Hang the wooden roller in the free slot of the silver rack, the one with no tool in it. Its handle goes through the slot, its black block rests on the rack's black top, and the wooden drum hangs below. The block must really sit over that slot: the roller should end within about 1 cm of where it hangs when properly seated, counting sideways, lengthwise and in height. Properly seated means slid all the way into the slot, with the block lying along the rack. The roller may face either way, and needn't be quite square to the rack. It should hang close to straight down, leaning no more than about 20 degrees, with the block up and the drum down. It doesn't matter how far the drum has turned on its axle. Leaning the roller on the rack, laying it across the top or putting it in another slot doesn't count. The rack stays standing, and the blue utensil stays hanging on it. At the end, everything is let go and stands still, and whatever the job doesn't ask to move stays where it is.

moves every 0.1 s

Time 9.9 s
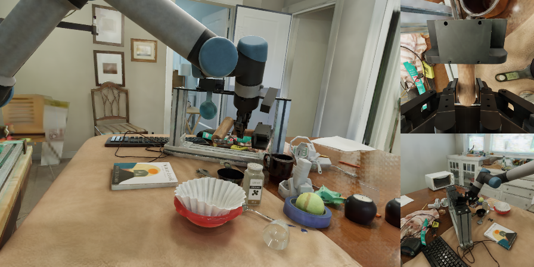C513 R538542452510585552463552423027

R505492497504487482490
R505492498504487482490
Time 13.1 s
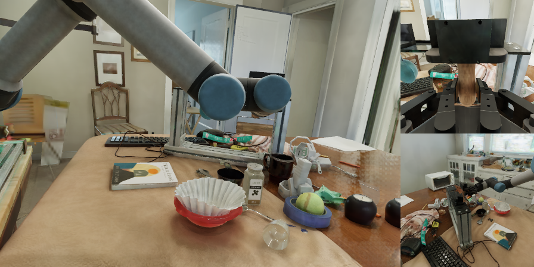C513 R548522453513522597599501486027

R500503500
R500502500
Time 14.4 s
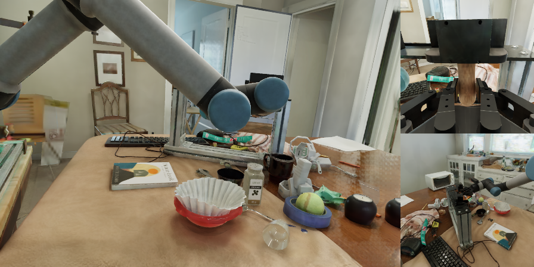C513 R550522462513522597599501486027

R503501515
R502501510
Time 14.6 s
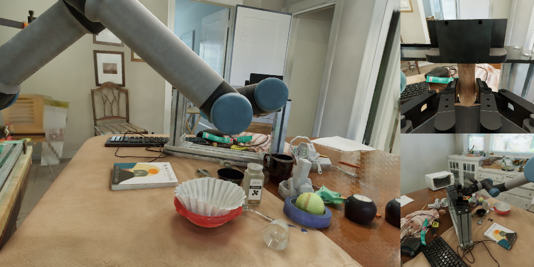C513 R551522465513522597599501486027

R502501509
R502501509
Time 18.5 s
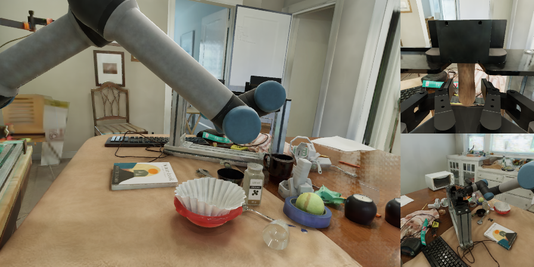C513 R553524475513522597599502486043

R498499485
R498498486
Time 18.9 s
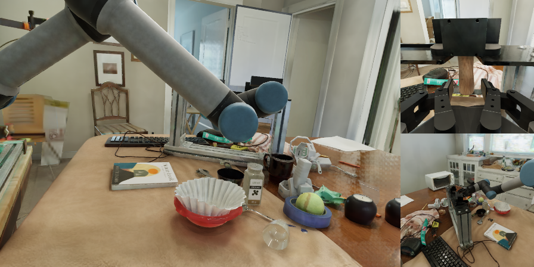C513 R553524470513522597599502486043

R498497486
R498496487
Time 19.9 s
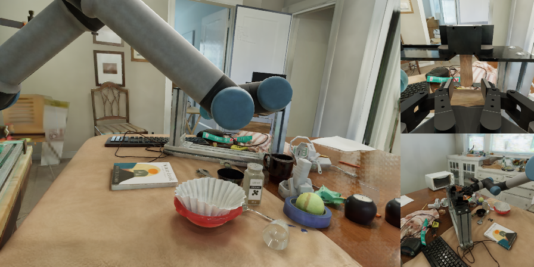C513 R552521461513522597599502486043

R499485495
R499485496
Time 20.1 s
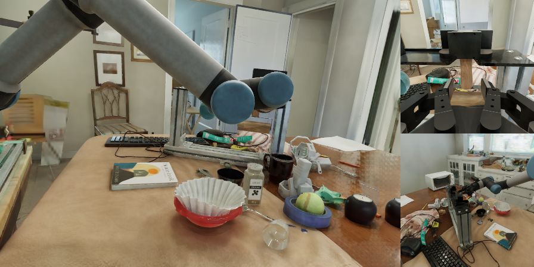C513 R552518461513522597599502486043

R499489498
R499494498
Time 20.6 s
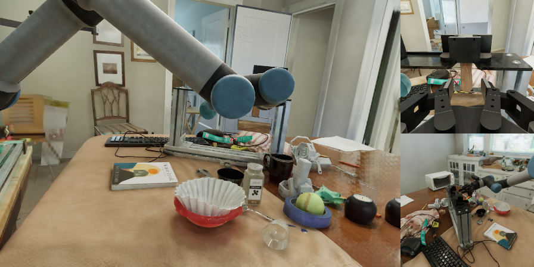C513 R551517460513522597599502486043

R499498500
hold
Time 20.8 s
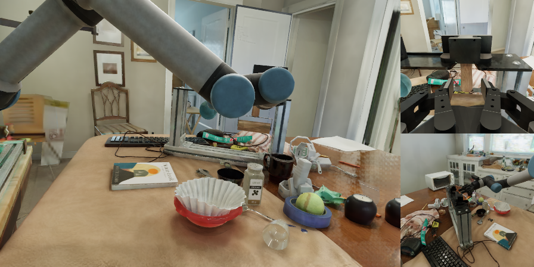C513 R551517460513522597599502486043

hold
hold
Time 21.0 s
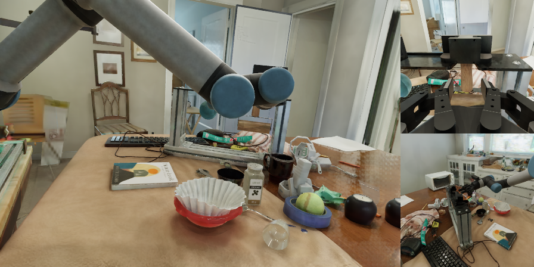C513 R551517460513521597599502486043

hold
hold
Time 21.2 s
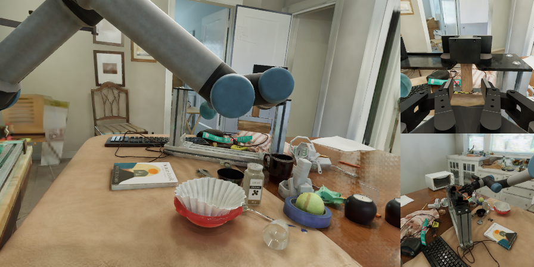C513 R551516460513521597599502486043

hold
hold
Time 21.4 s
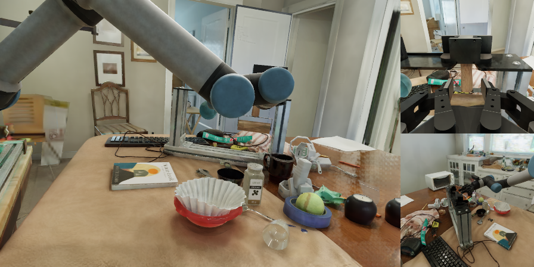C513 R551516460513521597599502486043

hold
hold
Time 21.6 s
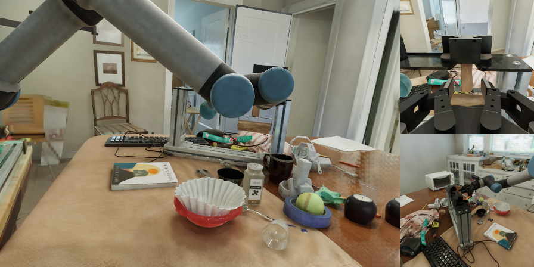C513 R551516460513521597599502486043

hold
hold
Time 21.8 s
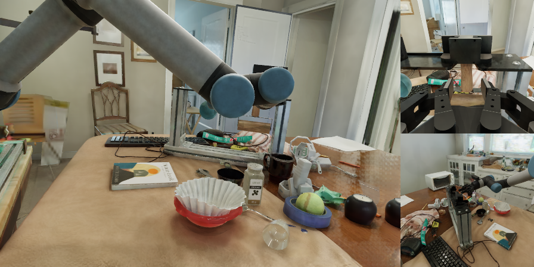C513 R551516460513521597599502486043

hold
hold
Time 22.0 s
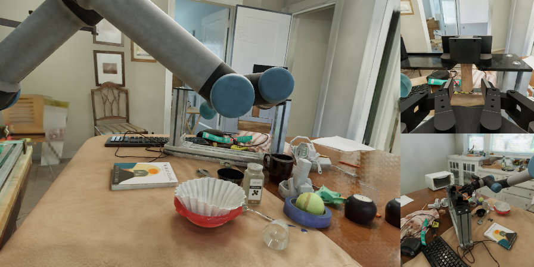C513 R551516460513521597599502486043

done
